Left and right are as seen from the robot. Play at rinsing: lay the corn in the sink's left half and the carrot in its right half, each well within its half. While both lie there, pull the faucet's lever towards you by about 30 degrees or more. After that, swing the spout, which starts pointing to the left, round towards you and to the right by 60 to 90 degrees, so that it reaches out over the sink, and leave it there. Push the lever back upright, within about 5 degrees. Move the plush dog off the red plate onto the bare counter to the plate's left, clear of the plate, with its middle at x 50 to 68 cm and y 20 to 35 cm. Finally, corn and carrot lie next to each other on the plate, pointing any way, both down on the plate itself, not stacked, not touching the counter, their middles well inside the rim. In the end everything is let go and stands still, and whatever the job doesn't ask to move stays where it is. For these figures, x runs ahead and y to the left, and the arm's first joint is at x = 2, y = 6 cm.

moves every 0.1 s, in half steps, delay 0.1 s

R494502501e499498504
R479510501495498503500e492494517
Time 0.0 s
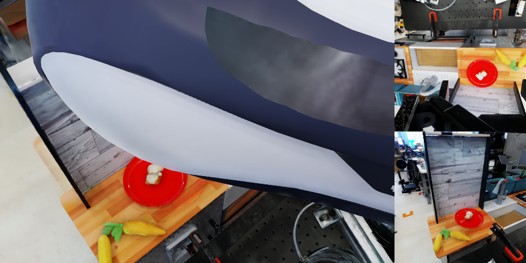C556 R503584313513598516423521440088e592518234

R452524501490498508500e483486537
R421540503485496513500e468478562
R390558502477498517500e452472589
R364576502471500520500e430470611
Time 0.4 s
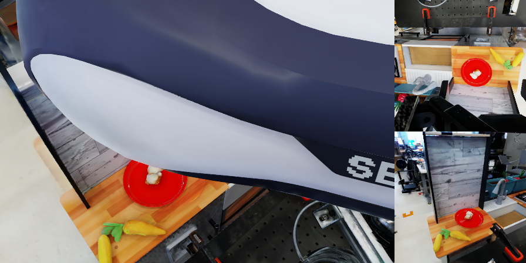C556 R497587313510599514424516437088e590517239

R342594499466504521500e407474628
R328614497464508520500e384482638
R318638495463512516500e360496643
R317662492466518512500e339514638
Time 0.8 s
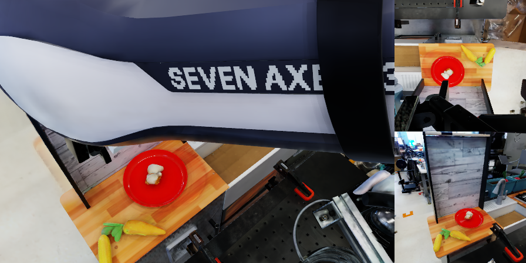C556 R477602312499600499423499436088e579514253

R321686491469522509500e321534627
R332710490474526504500e308556612
R348730490479528501500e301578591
R368746493486530497500e300598569
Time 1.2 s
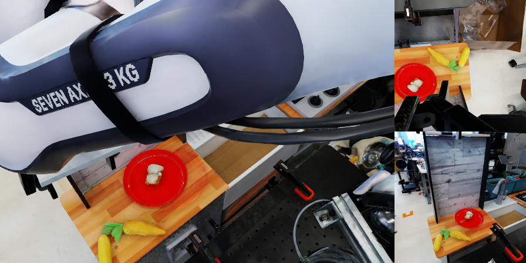C556 R454629309493599485418486444088e557517270

R392756496495530495500e304616545
R417758502502530490500e316630521
R440752508511528490500e331640502
R461738515517524490500e349644486
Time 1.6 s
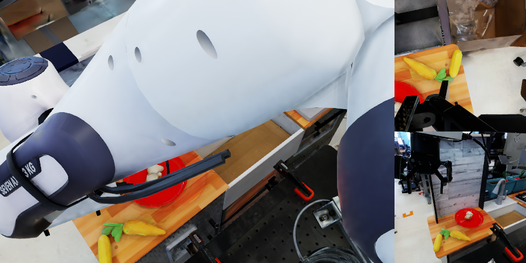C556 R442663307493598482412486455088e533529278

R478718523521520491500e371642473
R489694528522518493500e393634466
R496664532524514495500e412624462
R499632531521512497500e433606463
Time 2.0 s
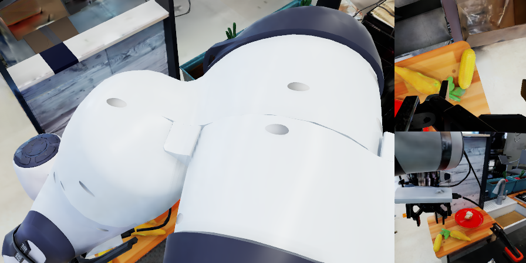C556 R441700308498600493407495463088e512550275

R497598528519510498500e452584468
R492562523513508499500e468560478
R487532518508506502500e483536486
R485510513503504503500
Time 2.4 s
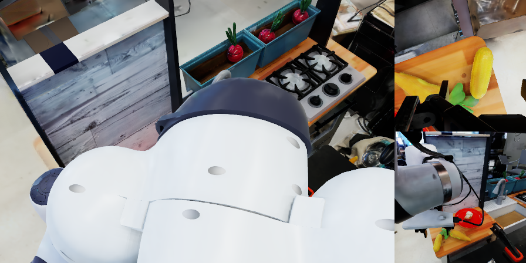C556 R444715311500600501406500466088e505562271

R486500509
R488498507
R491498504
R493500504
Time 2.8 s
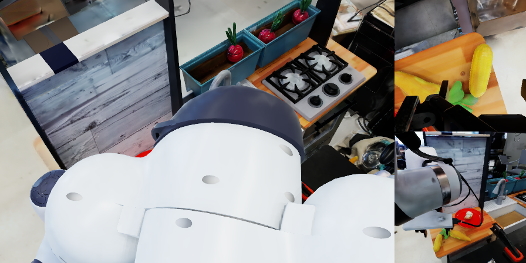C556 R442717312499600502406500467088e504564270

R495500503
R498502501
hold
hold
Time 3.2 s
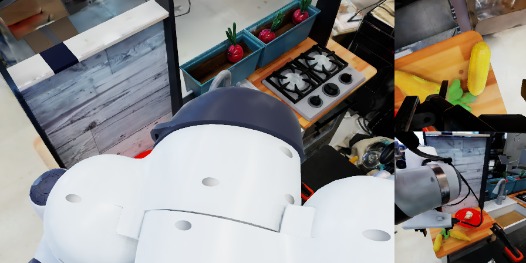C556 R442716312499600503405500468088e504564270

hold
hold
hold
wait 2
R500528500500502500472
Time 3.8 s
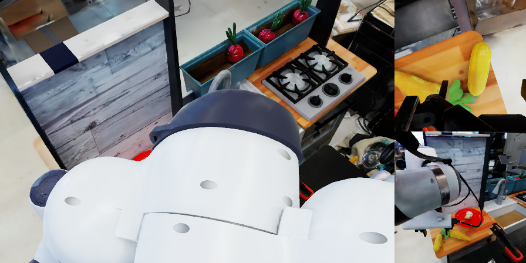C556 R442717312499600503405500468088e504565270

R500558500500506500472
R498586500500508500473
R496576499500508500483
R492564498500506500492
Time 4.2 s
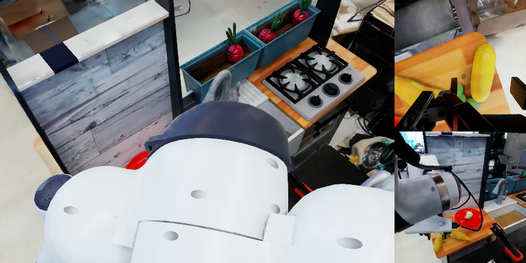C556 R443723312500600503405501469064e503569270

R488546499500506502500
R486526499499506504500
R488514497497506503500
R491508496497506503460
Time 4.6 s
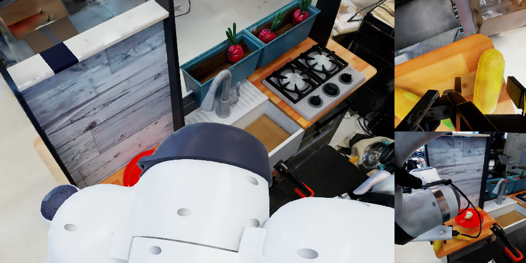C556 R443730313500600504405502469060e501575270

R493504496497506503460
R493502496498506501460
R495502495498506501460
R495502495496506501461
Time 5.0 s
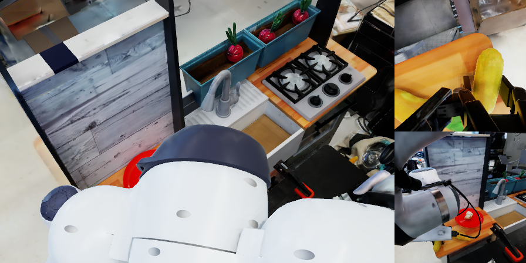C556 R442730313500600504405501469040e500576270

R497502495496506501469
R499504496498504501472
R501504496498502500472
R501504494498500500472
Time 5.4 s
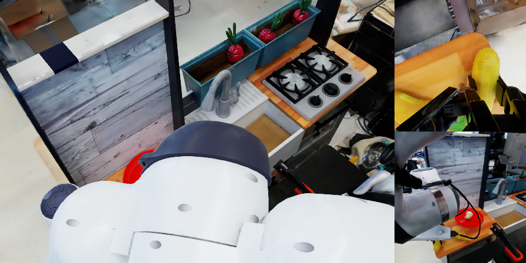C556 R441730313499600503404500472028e501576271

R501504494
R501504494
R501504494
R501504494
R501500496
R501498496
R498452500
R493406504
R495408505
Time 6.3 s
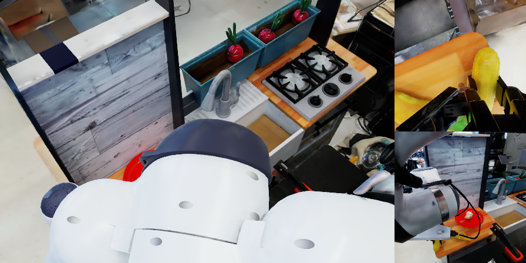C556 R441730313499600503404500472028e501576271

R506420501
R521446497499498494490
R530470495502498492490
R534482496502496492490
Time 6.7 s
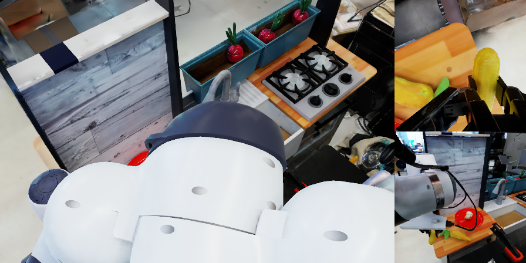C556 R437720314496600502404496473028e502569271

R530484495502496492490
R524482495501498494490
R513482497
R505486497
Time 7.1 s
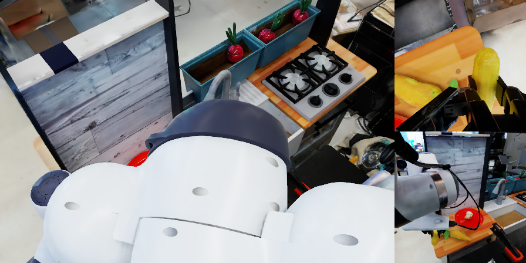C556 R440720314498600503404499472028e503568270

R500492500
hold
R500504502
R498506501
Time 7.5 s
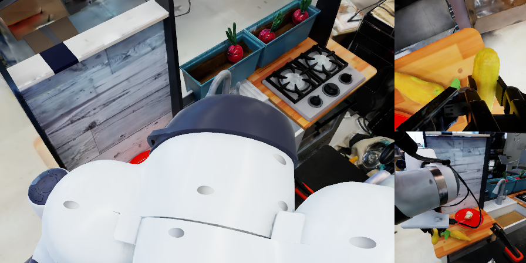C556 R441718313499600503404500472028e504566270

R498506501
R496506501
R496506501
R496506501
R495506503
R496506501
R518498521500492500490
R540492541501486502490
R560486560501480502490
R559482555501480504490
R561472552499478506490
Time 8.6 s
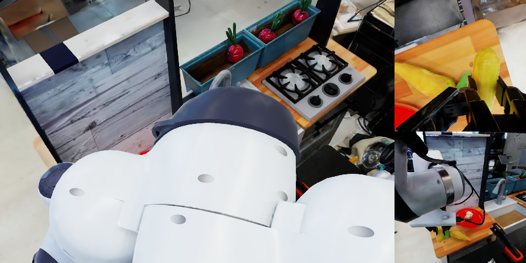C556 R446719319500600504405501468028e504565272

R563466546499476506490
R569462548498474508490
R559464537499478506490
R560468539499476506490
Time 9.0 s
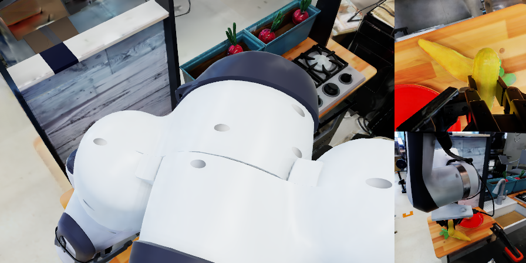C556 R455717328499600504409501459028e507562279

R564468542499474506490
R568470550500472508490
R558474541500478508490
R561474544501478506490
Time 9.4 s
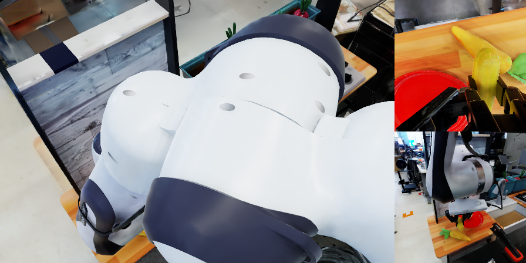C556 R464715336497600504413499451028e512558287

R563476544501476506490
R568476550501472506490
R558478541501476506490
R561478546501476506490
